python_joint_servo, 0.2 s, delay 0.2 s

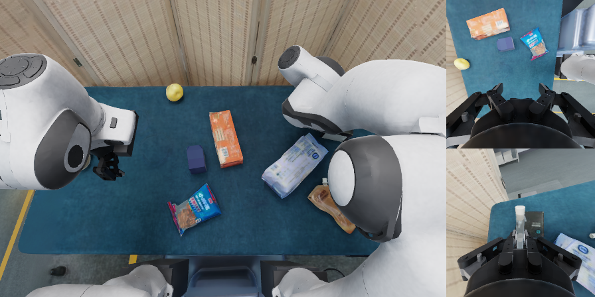R joints -1 25 -1 -112 -55 129 93, 620 -381 149, 8 -64 -76, -98 10 -19, 18. L joints -1 -41 0 -152 1 113 45, 338 252 322, 3 1 -100, -100 1 -3, 85. Camera 130 -17 875, 39 3 -92, 2 -100 -2
right.servo_j([-0.018, 0.439, -0.009, -1.961, -0.957, 2.250, 1.623])
right.gripper.move(0.018)
left.servo_j([-0.011, -0.708, 0.003, -2.661, 0.018, 1.980, 0.785])
left.gripper.move(0.085)

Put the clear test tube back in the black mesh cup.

right.servo_j([-0.006, 0.488, -0.016, -1.941, -0.978, 2.264, 1.660])
right.gripper.move(0.000)
